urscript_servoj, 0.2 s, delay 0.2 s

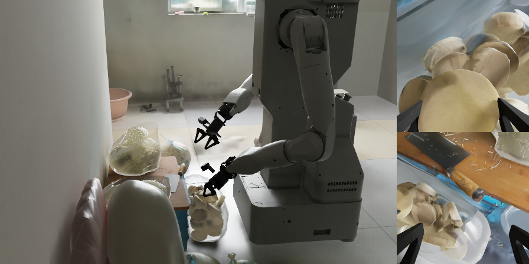R joints 22 -50 30 113 -36 -18 -12, 363 -194 122, 65 35 -67, 49 -87 1, 89. L joints -5 27 -52 -87 27 24 -14, 347 14 -37, 50 -35 -79, -56 -83 2, 75. Camera 552 1806 921, -8 -94 -34, -100 9 0
servoj([0.3898, -0.8794, 0.5311, 1.9667, -0.6279, -0.3071, -0.2147]) # right
rq_move(3) # right
servoj([-0.0831, 0.4730, -0.9059, -1.5172, 0.4670, 0.4144, -0.2386]) # left
rq_move(43) # left

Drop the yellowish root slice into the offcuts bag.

rq_move(1) # right
servoj([-0.0751, 0.4673, -0.9140, -1.4998, 0.4545, 0.4075, -0.2374]) # left
rq_move(1) # left
